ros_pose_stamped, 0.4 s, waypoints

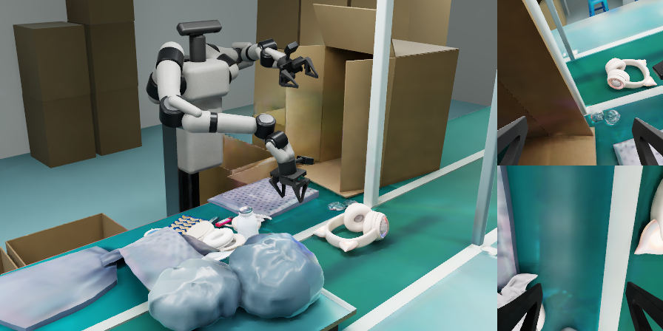R 496 -19 110, 4 18 -98, 99 8 6, 72. L 280 261 415, 93 -3 -37, -14 -95 -28, 89. Camera 1647 -1211 818, -71 62 -34, 66 75 0
right_pose: {position: {x: 0.4956, y: -0.0194, z: 0.1103}, orientation: {x: -0.672, y: -0.734, z: -0.081, w: 0.045}}
right_gripper: {position: 0.0721}
left_pose: {position: {x: 0.2801, y: 0.2609, z: 0.4149}, orientation: {x: -0.815, y: 0.138, z: -0.558, w: 0.077}}
left_gripper: {position: 0.0894}

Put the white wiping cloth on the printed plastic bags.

right_pose: {position: {x: 0.4448, y: -0.0545, z: 0.1062}, orientation: {x: -0.658, y: -0.752, z: -0.036, w: 0.019}}
right_gripper: {position: 0.0814}
